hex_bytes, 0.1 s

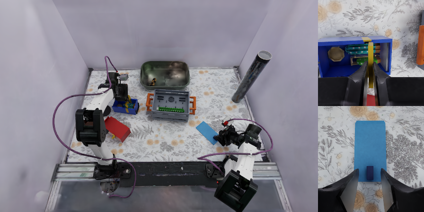R 323 906 380, -53 54 65, 78 0 63, 40. L -210 868 603, 26 82 51, 97 -19 -17, 8. Camera 975, -1 84 54, 100 1 0

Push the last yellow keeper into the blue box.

8008008008008008009198047FE8008027F97FEFFF
